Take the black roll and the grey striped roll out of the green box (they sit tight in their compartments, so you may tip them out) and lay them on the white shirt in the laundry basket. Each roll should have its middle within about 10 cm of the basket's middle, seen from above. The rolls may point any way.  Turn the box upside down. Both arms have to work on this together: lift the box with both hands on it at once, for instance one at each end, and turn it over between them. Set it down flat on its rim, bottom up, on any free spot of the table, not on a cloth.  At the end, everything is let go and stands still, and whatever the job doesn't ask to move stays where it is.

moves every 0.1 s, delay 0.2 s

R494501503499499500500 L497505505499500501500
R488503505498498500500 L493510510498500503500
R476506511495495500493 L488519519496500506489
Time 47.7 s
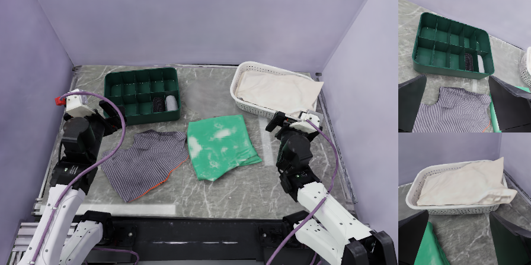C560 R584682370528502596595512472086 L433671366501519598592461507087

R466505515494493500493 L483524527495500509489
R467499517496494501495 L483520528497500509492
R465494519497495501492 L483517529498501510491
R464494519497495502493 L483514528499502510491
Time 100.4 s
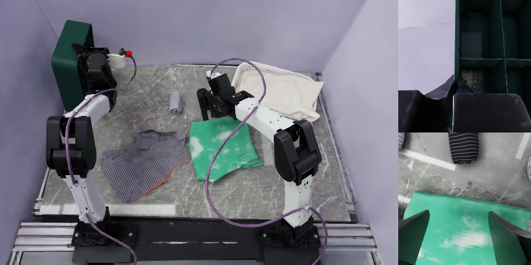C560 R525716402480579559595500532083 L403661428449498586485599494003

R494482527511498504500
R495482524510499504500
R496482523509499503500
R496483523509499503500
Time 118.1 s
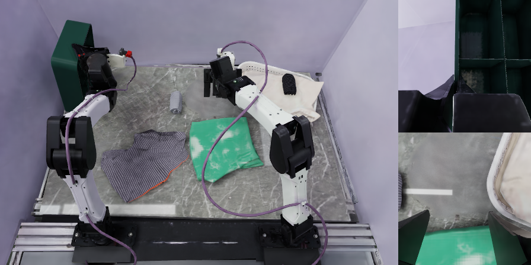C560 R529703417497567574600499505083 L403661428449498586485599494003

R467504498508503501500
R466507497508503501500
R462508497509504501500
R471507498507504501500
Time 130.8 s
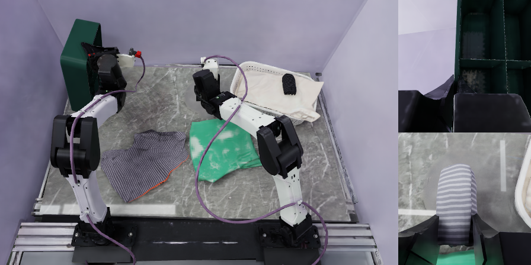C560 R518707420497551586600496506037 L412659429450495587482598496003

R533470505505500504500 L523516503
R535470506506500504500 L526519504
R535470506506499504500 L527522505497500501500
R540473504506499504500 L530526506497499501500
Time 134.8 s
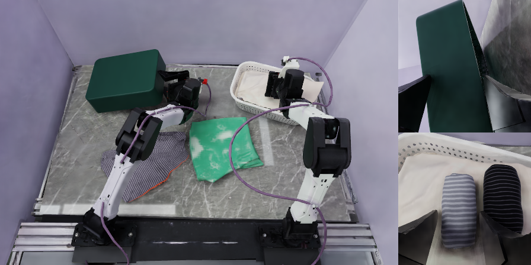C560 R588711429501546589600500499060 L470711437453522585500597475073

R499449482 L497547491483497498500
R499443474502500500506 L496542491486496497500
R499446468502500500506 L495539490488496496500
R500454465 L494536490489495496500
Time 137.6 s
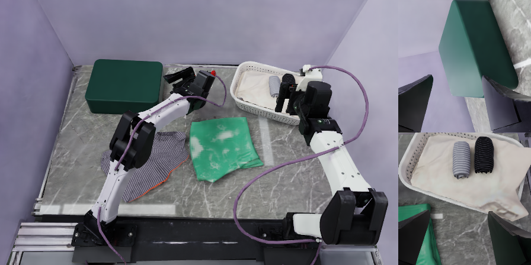C560 R588683392500546589600500499082 L478701424460544580532589467068

L488501460492495507500
L486505464492495508500
L486509468491495509500
L487510470491496509500
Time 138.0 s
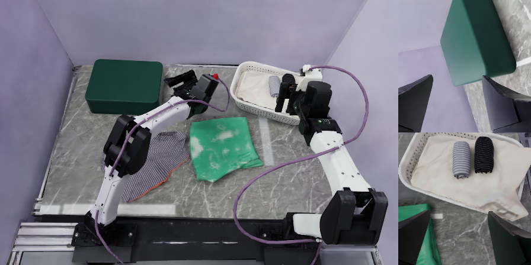C560 R588683392500546589600500499082 L480696415461545580533588467068

L488510472492496509500
L487509472492496509500
L488507472492496508500
L488507473493496508500
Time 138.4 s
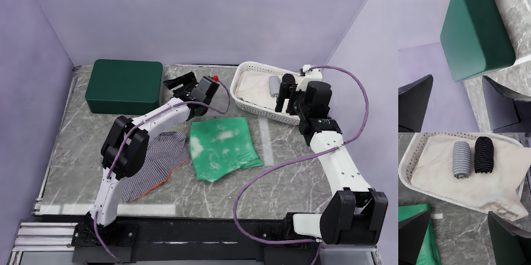C560 R588683392500546589600500499082 L480694412460546580533588466068

L487508474493496508500
L487510477492496509500
L487512479492496509500
L487513481492496509500
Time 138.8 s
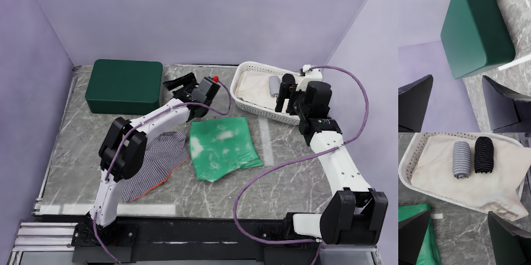C560 R588683392500546589600500499082 L480693409461546580534588466068

L487512482493497509500
L488512483493497509500
L488512483493497509500
L489510484493497508500
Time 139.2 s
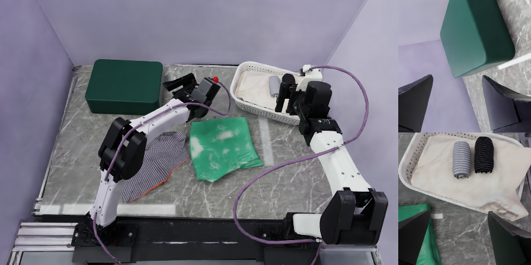C560 R588683392500546589600500499082 L480693408460546579533588466068

L491509487494498507500
L492507490495499506500
L494505493496499504500
L496502496497500503500
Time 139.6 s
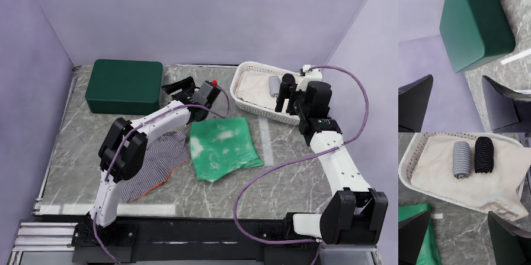C560 R588683392500546589600500499082 L478694405457546577531588464068

L499498499
L501498501
L501497502
L501497502
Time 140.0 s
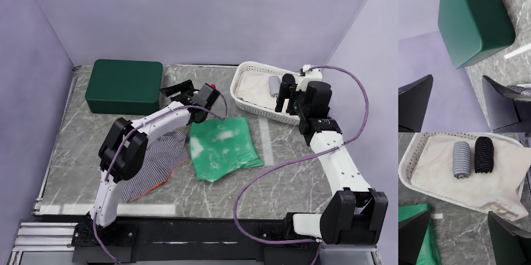C560 R588683392500546589600500499082 L476696404454547575527588461068

L502497502
L502497502
L502497502
L501497502
L501497502
L501497502
L502498502
L502498502
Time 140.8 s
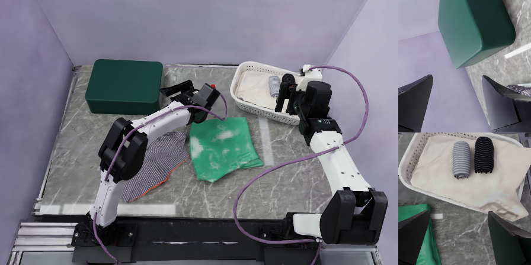C560 R588683392500546589600500499082 L476696403454548575526588460068

L502498502
L501499502
hold
hold
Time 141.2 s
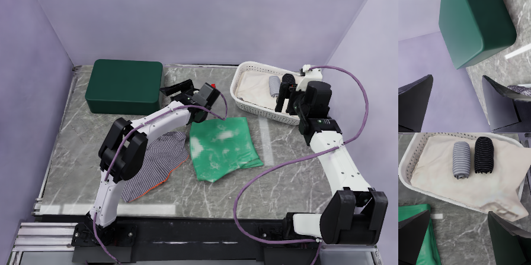C560 R588683392500546589600500499082 L477695404454547575527588461068

hold
hold
hold
hold
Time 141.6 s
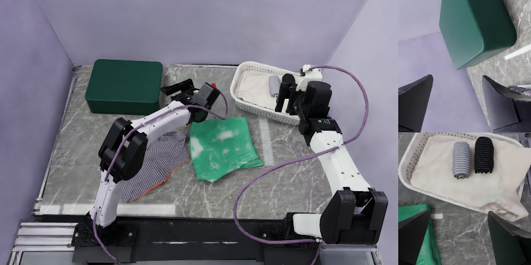C560 R588683392500546589600500499082 L477695404454547576527588461068

hold
hold
hold
hold
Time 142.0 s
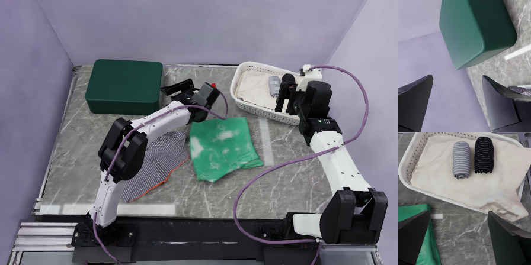C560 R588683392500546589600500499082 L477695404454547576527588461068

hold
hold
hold
hold
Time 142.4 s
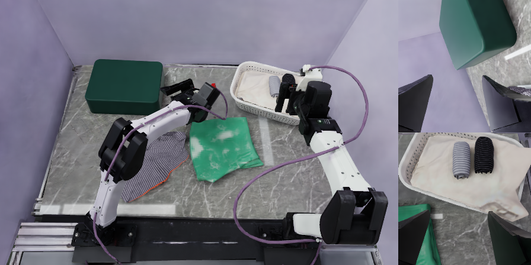C560 R588683392500546589600500499082 L477695404454547576527588461068

done
